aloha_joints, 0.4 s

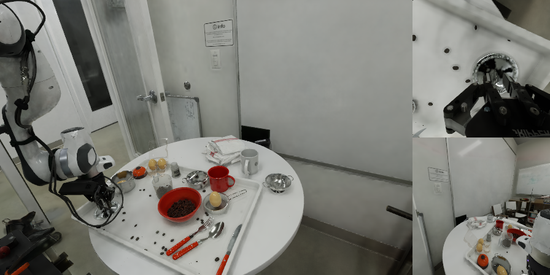R joints 22 46 3 -128 -24 174 22, 428 237 30, 0 0 -100, -43 90 0, 28. Camera 137 -514 610, 73 52 -44, 53 -84 -11
[0.377, 0.806, 0.048, -2.232, -0.410, 3.031, 0.377, 0.33]

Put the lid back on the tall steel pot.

[0.374, 0.811, 0.049, -2.226, -0.414, 3.031, 0.371, 0.30]
